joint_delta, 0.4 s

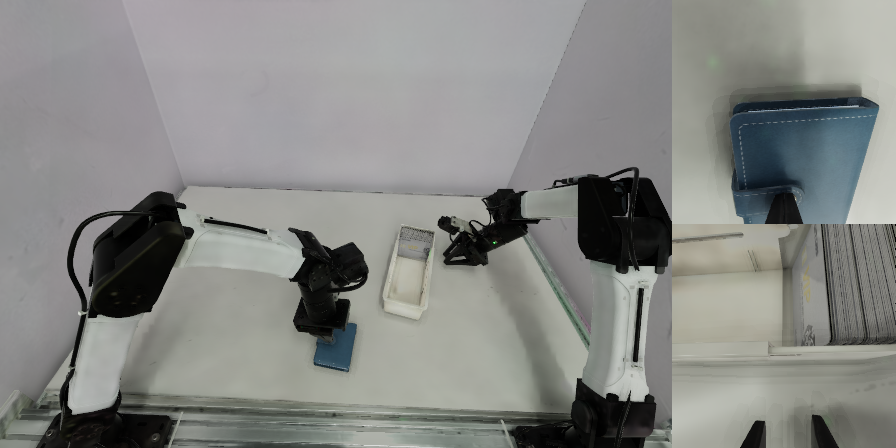R joints 1 126 85 -40 -41 -67, 432 -279 36, 11 66 -74, 96 -27 -10, 24. L joints -60 120 85 -48 6 -51, 194 31 34, -2 -15 -99, -18 -97 15, 0. Camera -183 19 664, 76 0 -65, 2 -100 2

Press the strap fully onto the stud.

R492498520538487504501 L499502494498500500500
